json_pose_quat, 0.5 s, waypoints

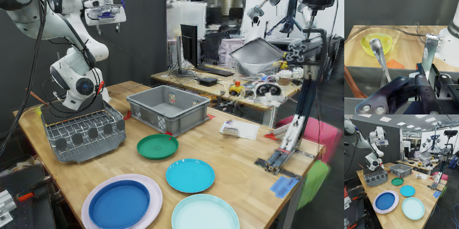R 400 624 183, -1 94 -35, 100 3 4, 14. Camera 238 -531 540, 50 75 -43, 81 -58 -5
{"arm": {"position": [0.400, 0.624, 0.183], "rotation": [0.397, -0.564, -0.598, -0.408], "gripper": 0.014}}

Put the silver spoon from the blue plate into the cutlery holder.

{"arm": {"position": [0.402, 0.627, 0.178], "rotation": [0.396, -0.560, -0.594, -0.420], "gripper": 0.000}}
